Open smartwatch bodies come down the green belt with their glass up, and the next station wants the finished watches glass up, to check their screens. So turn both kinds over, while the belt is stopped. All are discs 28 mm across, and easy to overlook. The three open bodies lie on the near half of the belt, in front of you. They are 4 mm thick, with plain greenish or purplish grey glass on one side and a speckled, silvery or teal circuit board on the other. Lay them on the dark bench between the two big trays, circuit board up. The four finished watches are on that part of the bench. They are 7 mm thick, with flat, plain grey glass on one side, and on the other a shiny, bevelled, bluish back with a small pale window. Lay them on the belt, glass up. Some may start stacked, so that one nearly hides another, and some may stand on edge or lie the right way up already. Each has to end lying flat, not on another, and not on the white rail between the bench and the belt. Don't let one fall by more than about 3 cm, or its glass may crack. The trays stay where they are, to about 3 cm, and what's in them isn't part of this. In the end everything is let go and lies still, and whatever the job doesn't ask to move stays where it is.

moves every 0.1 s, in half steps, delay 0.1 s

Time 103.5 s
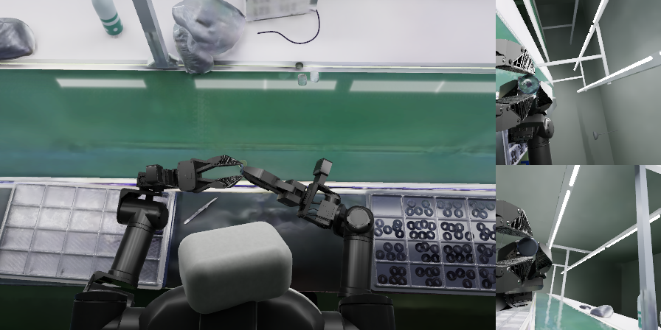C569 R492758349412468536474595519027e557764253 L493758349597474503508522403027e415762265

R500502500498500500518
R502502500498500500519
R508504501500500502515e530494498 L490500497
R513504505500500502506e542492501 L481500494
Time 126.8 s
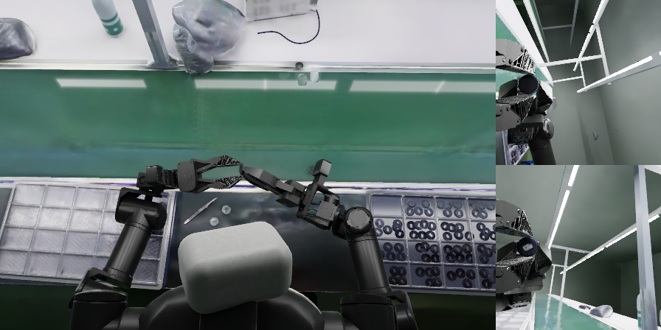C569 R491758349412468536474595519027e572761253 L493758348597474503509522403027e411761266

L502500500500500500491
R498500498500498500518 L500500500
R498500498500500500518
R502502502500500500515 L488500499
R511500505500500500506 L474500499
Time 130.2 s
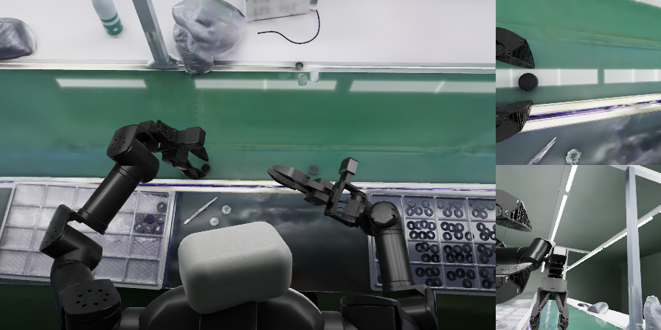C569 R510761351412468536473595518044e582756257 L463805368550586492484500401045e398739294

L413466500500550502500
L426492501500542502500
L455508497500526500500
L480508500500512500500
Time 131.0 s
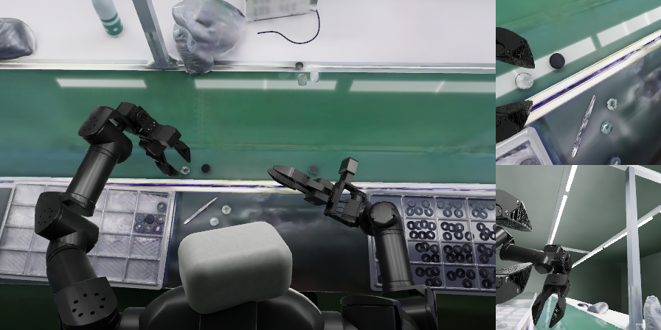C569 R510761351412468536473595518044e582756257 L447802366543587474448500415045e398731302

L498498502
L498496502
hold
hold
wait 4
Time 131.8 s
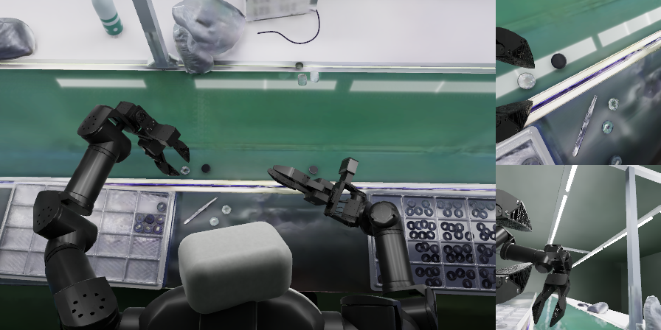C569 R510761351412468536473595518044e582756257 L446801366542587474448500415045e399730303

hold
L502514504500504500500
L503528508500506500500
L503540508500510500500
L502544504500512500500
L502532502498506500500
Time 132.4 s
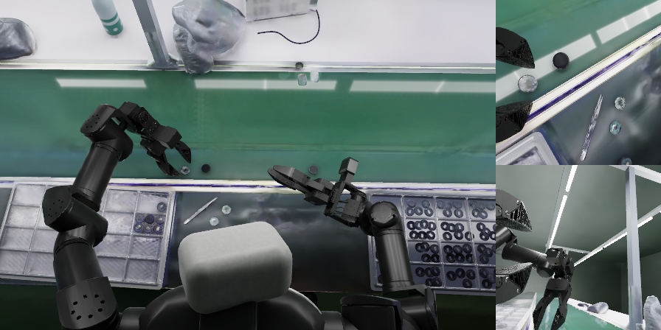C569 R510761351412468536473595518044e582756257 L447807368541587472443501418045e405729306

L500518502498504500500
L500508502
Le500498502
Le489502495
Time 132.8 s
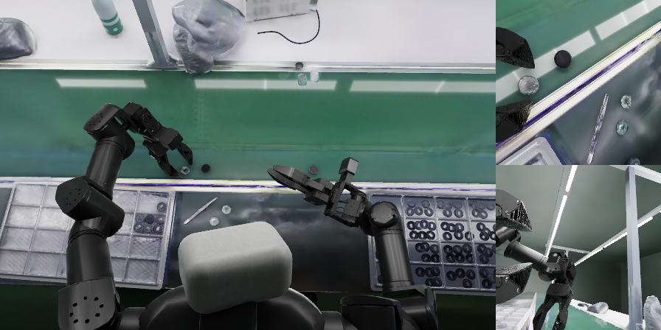C569 R510761351412468536473595518044e582756257 L447810368541586470440500420045e413727311

L496502498e489502495
Le491504495
hold
hold
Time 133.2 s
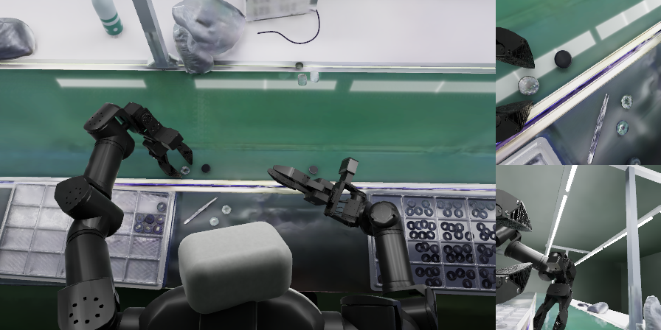C569 R510761351412468536473595518044e582756257 L447810368540587470440500420045e413726311

hold
hold
L500502498500500502473
L500502496500500500473
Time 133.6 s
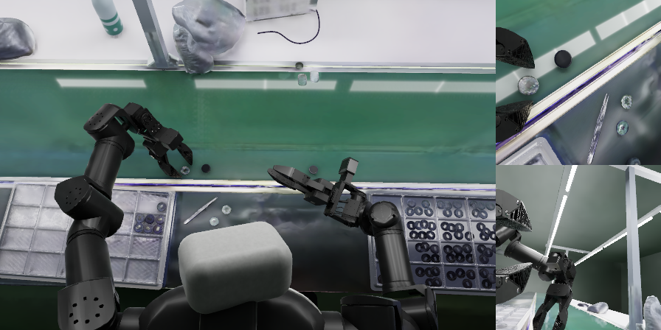C569 R510761351412468536473595518044e582756257 L447810368540587470440500420042e413727311

L498502496500500500478
L498502498500498500491
L501488494500498500491
L505474489500498500491
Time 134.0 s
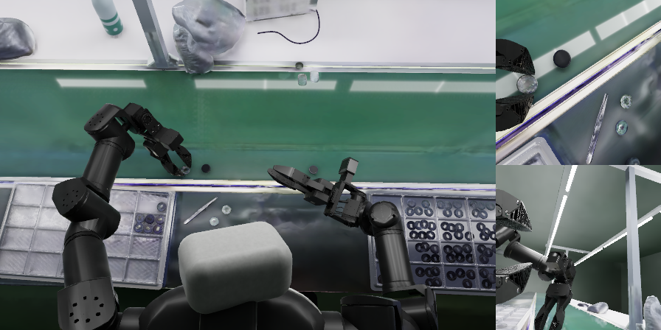C569 R510761351412468536473595518044e582756257 L447810367540587470441500420027e409728309

L530456464
L551446439500498500490
L568454413500498500490e414504442
L573464407e434498452
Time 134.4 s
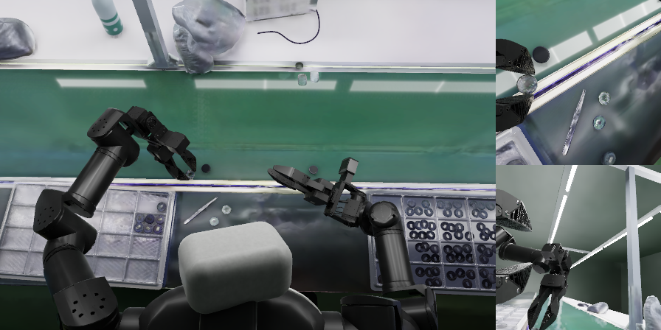C569 R510761351412468536473595518044e582756257 L454802360541586471444500417027e396731300

L570482399500502502490
L576490398500500500490
L577504400502498500490
L575512400
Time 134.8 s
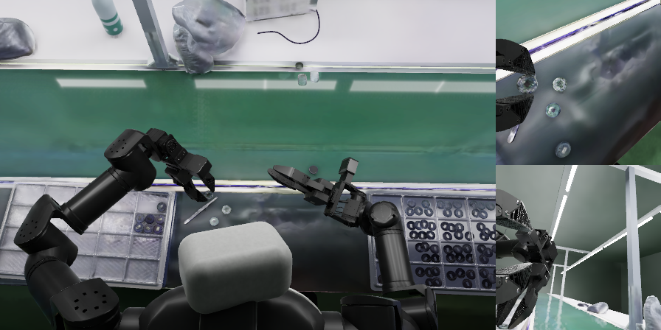C569 R510761351412468536473595518044e582756257 L469798341541587473445500416027e388732292

L564528410500498498490
L555540425
L534544450498498500490
L522540469e516528482
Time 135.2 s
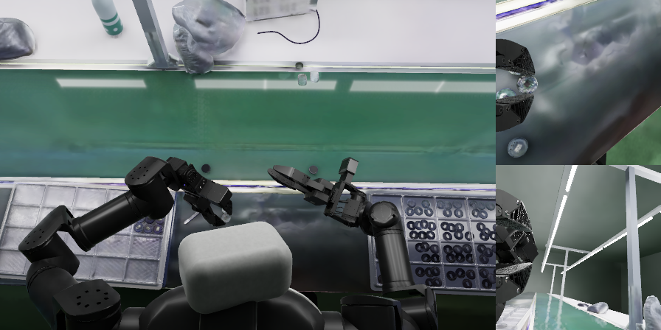C569 R510761351412468536473595518044e582756257 L481804326542587474447500415027e388737288

L507528489e510520487
L505516493
L500504502
hold
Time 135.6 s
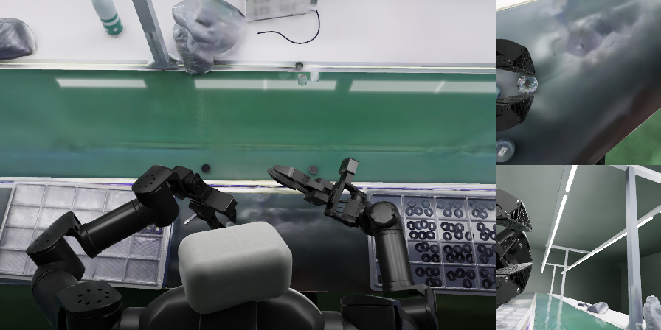C569 R510761351412468536473595518044e582756257 L483810323542587473447500415027e390741286

hold
hold
L500498502500498500519
L500498502500498500519
L500484500500496500516
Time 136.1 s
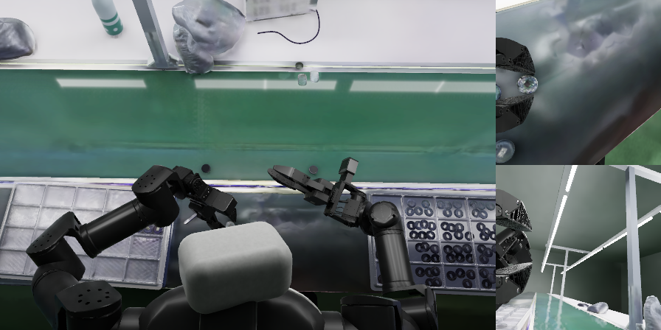C569 R510761351412468536473595518044e582756257 L483810323542587473447500415034e390740285

L498472498500492500507
L476452481500486500500
L457440463500480500500
L440452451502478500500
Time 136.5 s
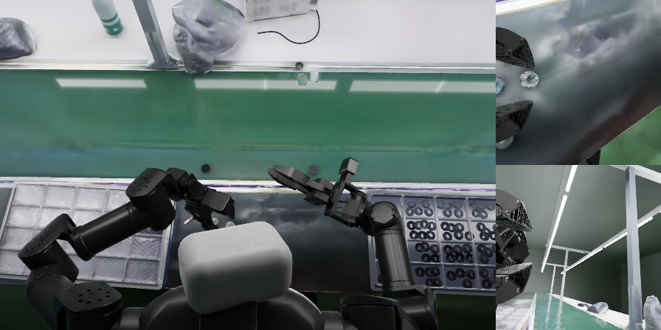C569 R510761351412468536473595518044e582756257 L480803321544587477455500411045e385738282

L431468442500478500500
L435490445498482500500
L451500460500484500500
L469506474498490502500e475484461
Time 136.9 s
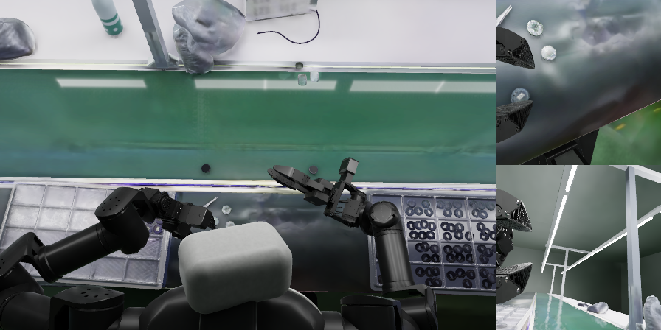C569 R510761351412468536473595518044e582756257 L468798311548586484468501405045e372731270

L482508484e491496477
L495504495
hold
hold
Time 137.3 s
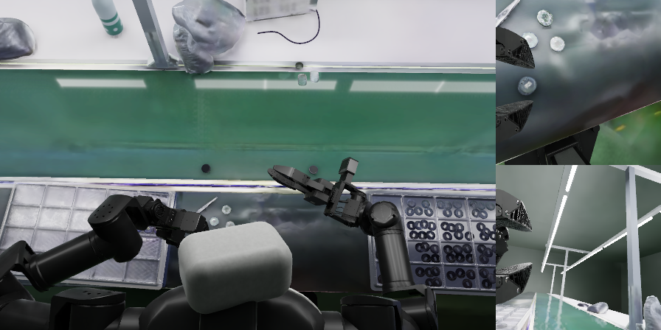C569 R510761351412468536473595518044e582756257 L465799308548587485471499404045e370729266

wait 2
L500514498
L502528498
L502540496
L502544496
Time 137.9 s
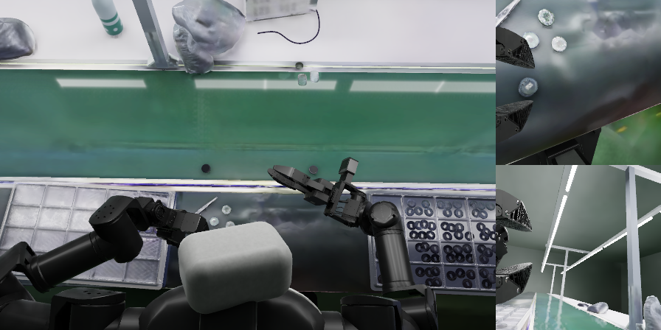C569 R510761351412468536473595518044e582756257 L465802309547587486471500404045e370730266

L500534496
L499522494
L502510498
L502504498
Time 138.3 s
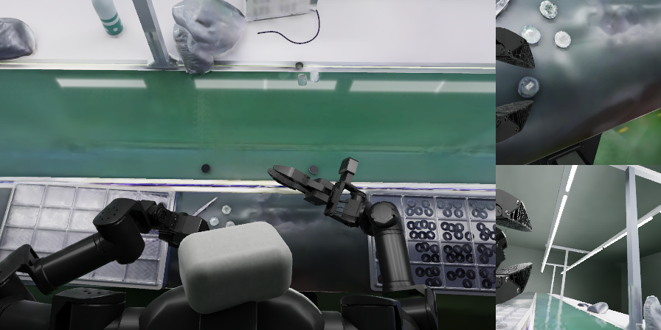C569 R510761351412468536473595518044e582756257 L465807308547587485471500404045e371732265

hold
hold
L502502496500498500473
L502504496500498500473
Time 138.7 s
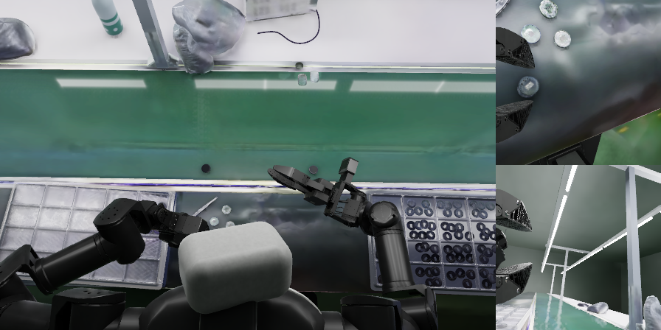C569 R510761351412468536473595518044e582756257 L465807308547587486471500404042e371732265

L502502496500500500478
L500500498500500500491
L498492498500500500491
L496486500500500500491
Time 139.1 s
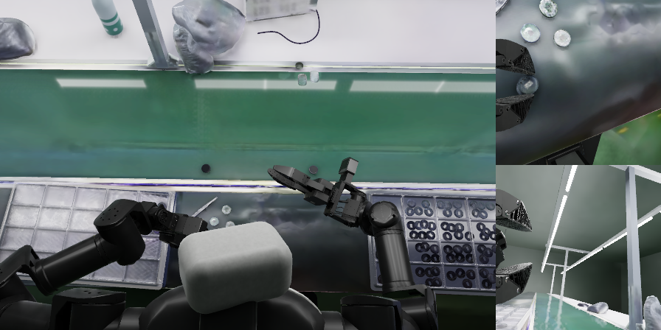C569 R510761351412468536473595518044e582756257 L465807308548587486471500404027e371732265

L483482506
L471480510
L473488509
L484494504
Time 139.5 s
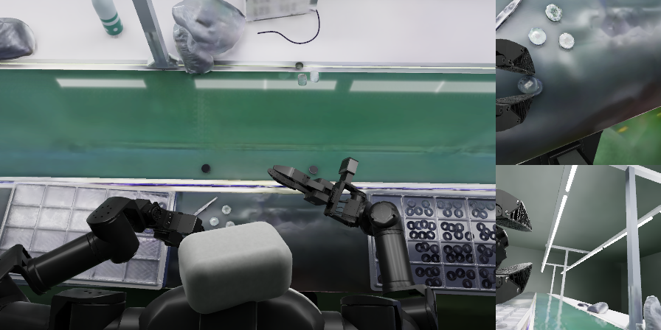C569 R510761351412468536473595518044e582756257 L462804309548587486471500404027e369729264

L494498501
L496500502
hold
hold
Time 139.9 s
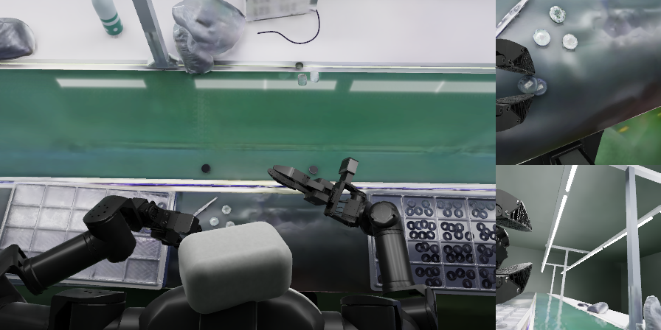C569 R510761351412468536473595518044e582755257 L461804309548587486471500404027e367727263

R504502502 L500484504501498490490
R508504503 L503470506500496480490
R511508505 L508444529502492466490
R511512507 L520424546502492451490
R495508505 L522420566504490447490
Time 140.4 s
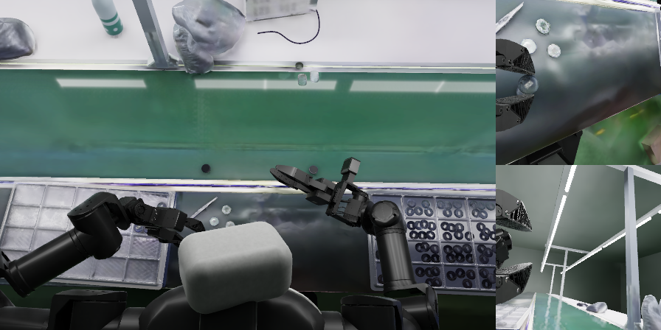C569 R512763351412468536473595519044e582755257 L465794311566574487474506404027e365723261

R476500501 L529422573504488445490
R465492496 L539426576503488443490
R465492492 L543428577503490441490e554594500
R467492494 L550432579501490441490e575608505
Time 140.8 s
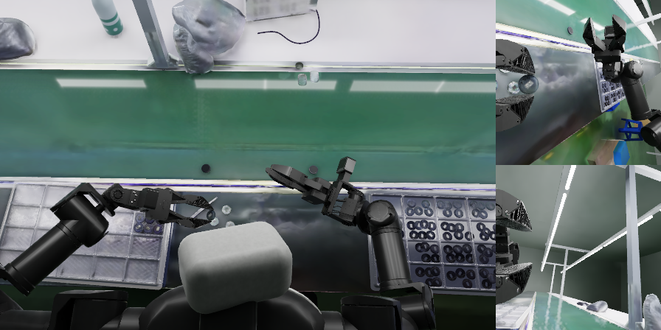C569 R508763352412469536474595518044e581756258 L472777325590542493484517403027e368729260

R469492494 L554432582501488439490
R469490494 L558436580503490439490
R469492494 L560440577503490441490
R471492495 L557460558500492450490
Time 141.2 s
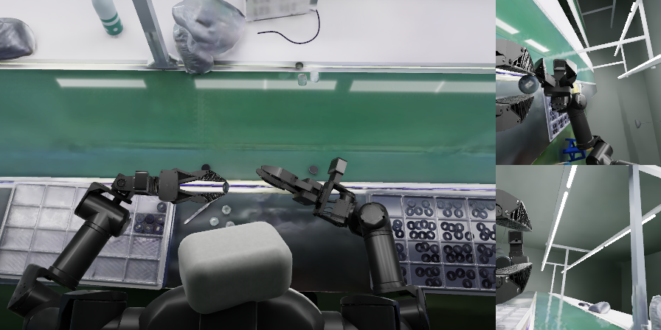C569 R502761351412469536474595518044e578758256 L483763341600500499499522403027e386748263

R473492495 L551476542499494460490
R479494494 L535492524499496474490
R483496494 L524496513500498486490
R490498497 L509500507
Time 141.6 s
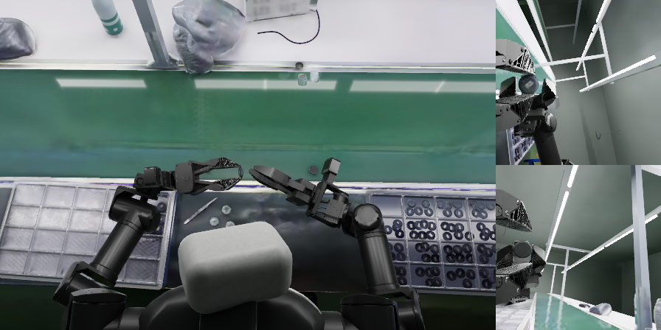C569 R497760350412469536474595519044e576759255 L492759348597476503509522403027e403757268

R492498497 L504498503
R496498498
R498498498
hold
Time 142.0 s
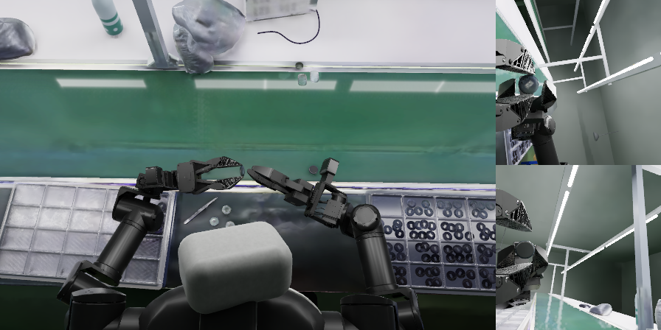C569 R496760350412469536474595518044e575759254 L492759348597474503509522403027e404758269

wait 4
R492502497
R483502496
R475500495
R473498495
R481496494
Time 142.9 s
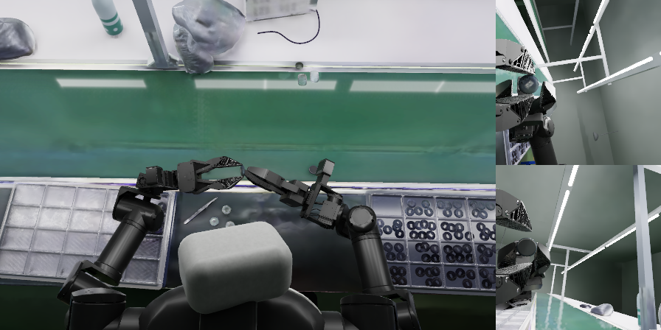C569 R493760349412468536474595518044e573760254 L492759348597474503509522403027e405758269

R490498497
hold
hold
hold
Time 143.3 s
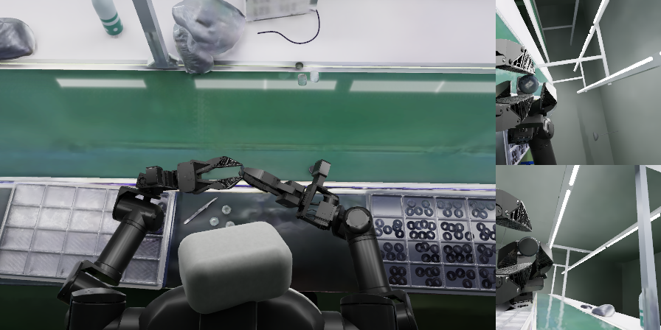C569 R491759348412468536473595518044e572761253 L492759348597474503509522403027e405758269

hold
R502500502502502500472
R504498503502502500472
R502500502500500500479
R502500502500500500490
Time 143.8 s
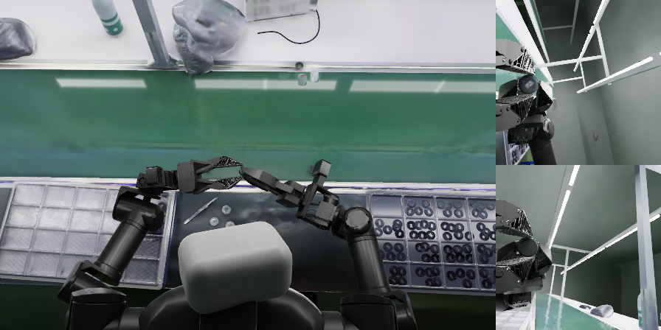C569 R491759349412468536474595519027e572761253 L492759348597474503509522403027e405758269

R502500502500500500490
R502500502500500500490
L500500498500500500519
L500500498500500500519
R510502503 L489498495500500500516
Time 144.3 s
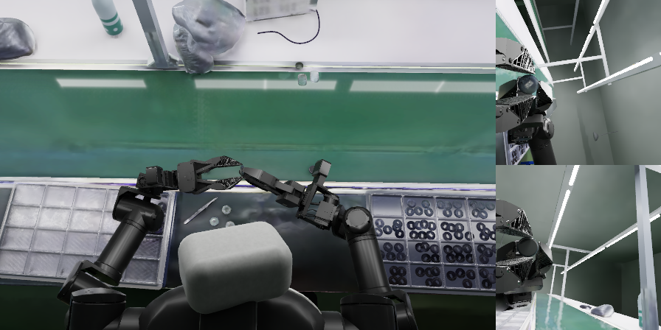C569 R491759349412468536474595519027e572760253 L492759348597474503509522403034e404758269

R519504506 L481498492500500500507
R534520514505498489490 L465510478499500508500
R545532521510494481490 L454518465500502514500
R548538531520490463490 L450530456499504528500
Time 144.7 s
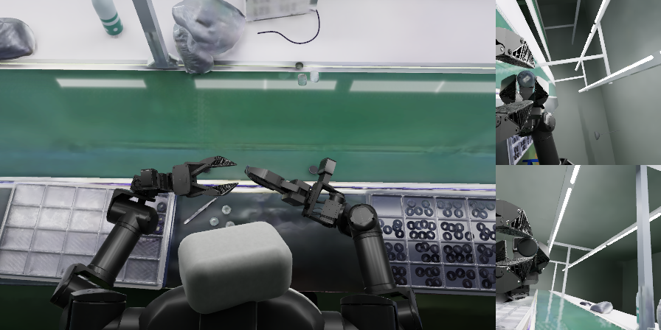C569 R496762350411471534477595521027e576758256 L488759345597477503508522403045e399756266

R542544533526486449490 L456536449499506540500
R541542537531484442490 L459540444499506544500
R537546536531482442490 L463542444499506544500e423442465
R532548534531482442490 L467544442498508547500
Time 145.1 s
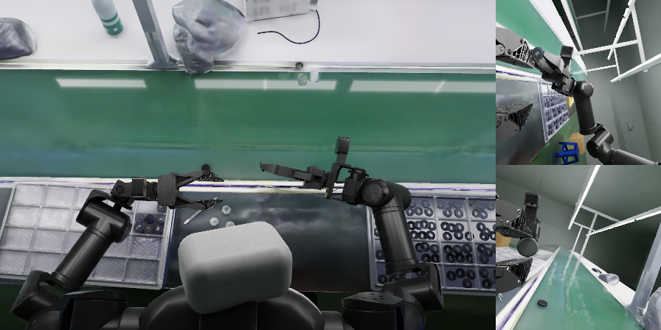C569 R505773357402501522509592538027e585750269 L480767336600504500499521402045e383747260

R530550535529484442490 L467540445500508546500
R526552533529482442490 L469544445500508546500
R524552531531482442490 L473546445499506544500
R522554530531482442490 L475548443499506544500
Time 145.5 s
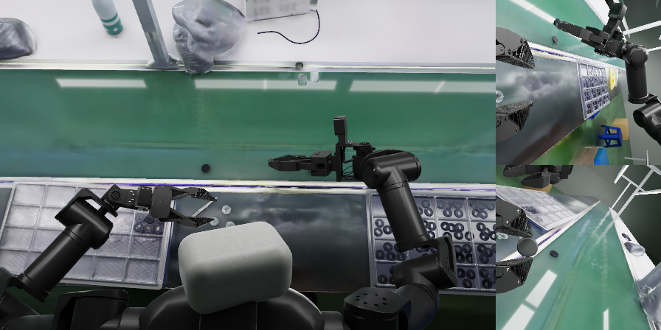C569 R513786365411543515542567561027e590740279 L473778324591540495487517402045e370733256

R521558526531482442490 L475550445497508545500e473454497
R517560522529482442490e491490523 L477552446497508545500e484470502
R513562521529482442490e485496522 L480548450499508542500
R504556516528482446490 L484550452499508542500
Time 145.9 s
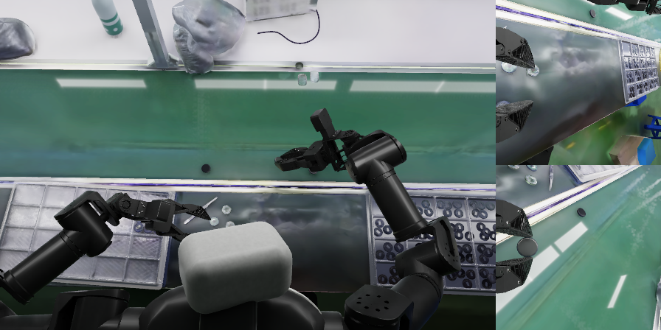C569 R518798370432571518555534576027e590737284 L468788315576565491479510403045e365726256

R501552508526482447490 L487552457497508543500
R498540502520486461490 L496542468498508534500
R492530497513488476490 L504532479499506526500
R500520498507496487490 L505520489500504516500
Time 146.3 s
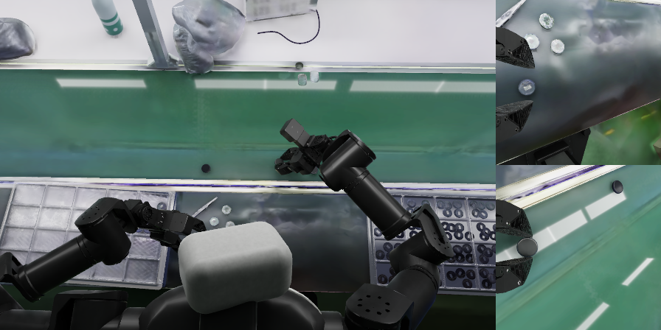C569 R519808372455586525553503585027e588736287 L464799308553583487473502404045e367728260

R494510497 L507510493499504508500
R496504498 L502504498
hold
hold
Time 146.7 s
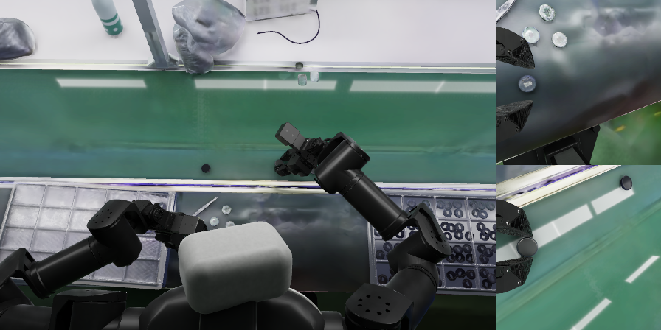C569 R519809372458587527553499585027e587737288 L464801307548586485472500404045e370731262

hold
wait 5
R500500500500500500518 L500514500
R500500500500500500518 L502528502
R500500500500500500515 L500540500
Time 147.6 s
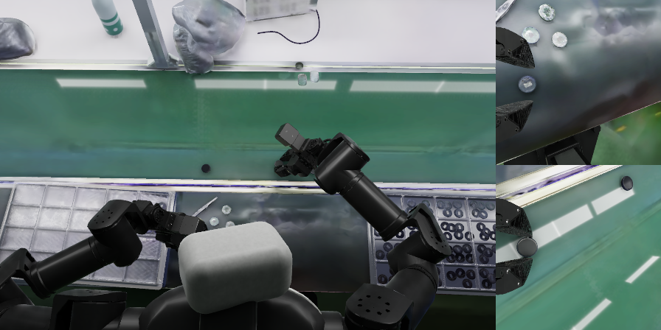C569 R519810372458587526552499585034e587737288 L464802307548587486471500404045e370732262

R500500500500500500506 L500544498
L500534496
L500522496
L500510498
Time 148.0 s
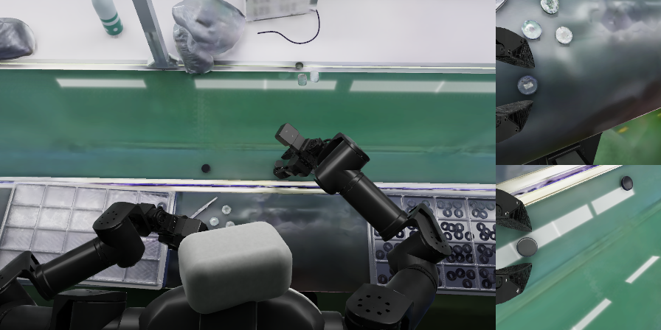C569 R519810372458587526552499585044e587737288 L465809307548587486471500404045e371734262

L498506500
hold
hold
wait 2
R500490500495502509500 L500502498500500500473
